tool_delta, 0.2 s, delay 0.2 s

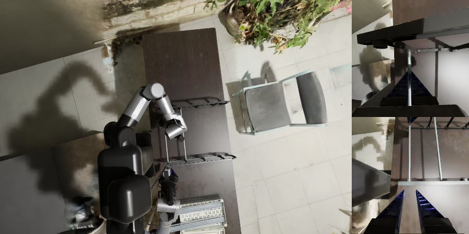R -55 1275 -269, -6 84 54, 99 0 11, 33. L -94 1339 71, -32 89 31, 95 31 10, 8. Camera 1428, -1 100 6, 100 1 0

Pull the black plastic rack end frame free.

R500497529500500500493 L500500500500500500492
